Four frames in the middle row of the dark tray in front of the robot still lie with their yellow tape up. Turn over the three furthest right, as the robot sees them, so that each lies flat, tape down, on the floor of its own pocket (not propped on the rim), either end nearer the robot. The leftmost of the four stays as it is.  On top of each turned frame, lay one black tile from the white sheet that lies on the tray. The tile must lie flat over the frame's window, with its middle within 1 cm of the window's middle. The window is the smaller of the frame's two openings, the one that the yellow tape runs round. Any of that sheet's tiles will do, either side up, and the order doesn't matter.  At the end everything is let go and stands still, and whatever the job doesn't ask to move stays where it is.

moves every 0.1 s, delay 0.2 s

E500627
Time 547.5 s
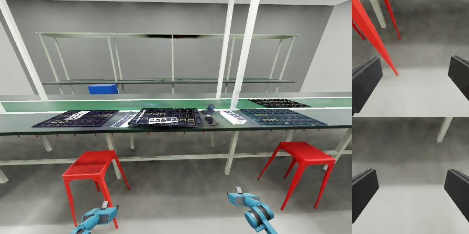C523 R597700388498569572600502502072e607657258 L395709373500567574600497503073e391660241 E500525

R504500500 L501502498 E500627
R504500500 L501502498 E500585
R502500500 L501501498 E500525
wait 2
R494490506501499501500e500499505
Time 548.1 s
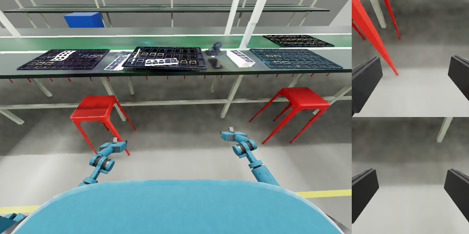C549 R599696385497569572600502502072e610652256 L397704369499567574600497504073e395655237 E500548

R474463523505498505500e498496519
R449426541510495510500e497490537
R425391548513491514500e496483553
R405362543515486515500e494474566
R441413522510490508500e496482541
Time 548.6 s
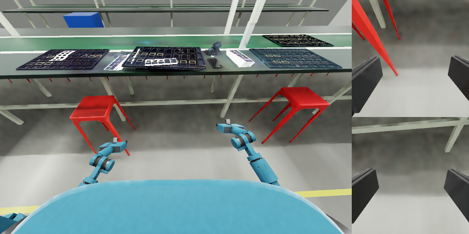C549 R585675396486562577599512508072e609649266 L397704369499567574600497504073e395655237 E500548

R435405509510488508500e495476543
R399365491511480511500e492459564
R432403491510486506500e494470545
R435412474509485503500e495465542
R409391444510476501500e492445556
